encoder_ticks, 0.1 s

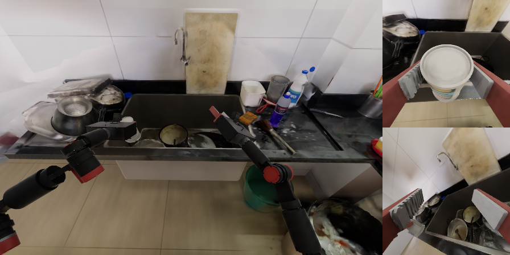R joints 115 -93 -102 -87 37 23 7, 620 -109 262, 90 43 5, 36 -69 -63, 70. L joints -115 -69 147 -119 16 80 -59, 620 269 201, 86 -8 -51, -7 -100 4, 55. Torso joints 647. Base. Head 0 44. Camera 105 0 671, 72 0 -69, 0 -100 0
3352,993,892,1058,2471,2305,2132,70,741,1266,3716,691,2226,2953,1376,55,647,0,0,2048,2048,2548

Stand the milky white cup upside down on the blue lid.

3363,1031,850,1071,2487,2254,2113,70,744,1281,3720,687,2231,2949,1387,49,647,0,0,2048,2048,2547
